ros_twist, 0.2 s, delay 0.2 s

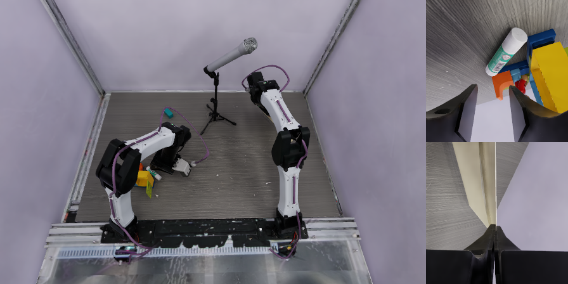R 477 -330 165, 35 -57 -75, 39 -63 66, 1. L 270 216 58, -12 33 -94, -93 30 23, 40. Camera -145 -3 951, 51 -3 -86, -2 -100 2

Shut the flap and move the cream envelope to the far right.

right_twist: {linear: {x: 0.073, y: -0.123, z: -0.081}, angular: {x: -0.01, y: -0.01, z: 0.00}}
right_gripper: {position: 0.000}
left_twist: {linear: {x: -0.002, y: 0.001, z: -0.001}, angular: {x: 0.00, y: 0.00, z: 0.00}}
left_gripper: {position: 0.040}
